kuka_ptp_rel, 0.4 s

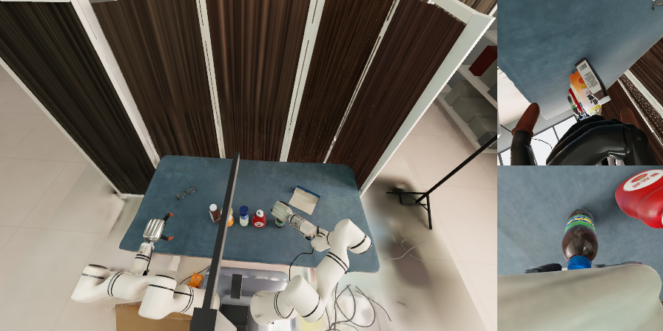R joints 57 -61 -3 -94 -84 45 -50, 454 -214 159, 29 -18 -94, 51 86 -1, 48, tips -3 97 120, -14 136 139, -22 88 97, -31 92 71, -55 89 70. L joints -6 -66 -3 -92 88 84 7, 340 373 167, 41 -71 -57, 88 15 46, 100, tips 28 65 139, 35 157 145, 43 80 90, 57 86 78, 70 89 63. Camera -99 -56 1264, 62 3 -78, 6 -100 0

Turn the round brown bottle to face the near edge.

R: PTP_REL {A1 2.56, A2 -3.02, A3 3.43, A4 -12.29, A5 35.05, A6 7.09, A7 -27.52}
R: GRIP(53.7)
R: SET_thumb({thumb_x -0.2, thumb_y -0.7, thumb_z 0.9})
L: GRIP(100.0)
